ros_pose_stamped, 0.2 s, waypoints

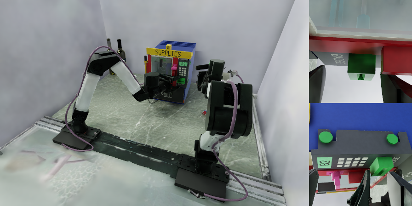R 364 -203 254, 95 24 -18, -12 -22 -97, 70. L 398 -86 172, 94 -33 -3, 4 1 100, 55. Camera -447 -266 627, 77 29 -58, 35 -94 0
right_pose: {position: {x: 0.3644, y: -0.2026, z: 0.2537}, orientation: {x: -0.646, y: 0.412, z: -0.441, w: 0.467}}
right_gripper: {position: 0.0695}
left_pose: {position: {x: 0.3981, y: -0.0861, z: 0.1715}, orientation: {x: 0.581, y: 0.421, z: 0.397, w: 0.572}}
left_gripper: {position: 0.0555}

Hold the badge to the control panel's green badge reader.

right_pose: {position: {x: 0.3644, y: -0.2025, z: 0.2539}, orientation: {x: -0.646, y: 0.412, z: -0.441, w: 0.467}}
left_pose: {position: {x: 0.3987, y: -0.0880, z: 0.1758}, orientation: {x: 0.576, y: 0.420, z: 0.396, w: 0.579}}
left_gripper: {position: 0.0563}
